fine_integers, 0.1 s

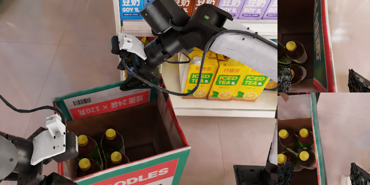R 147 41 436, -12 73 -68, 99 17 1, 68. L -98 130 435, 7 -66 -74, -97 -22 10, 66. Camera -267 -15 925, 60 2 -80, 4 -100 0
14684,4147,43584,-15593,-18572,-6971,6777,-9762,12954,43503,20111,-15397,6705,6627

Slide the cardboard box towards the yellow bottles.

14103,5849,44154,-14790,-18684,-7175,6674,-10723,12059,44228,19663,-15344,6597,6592
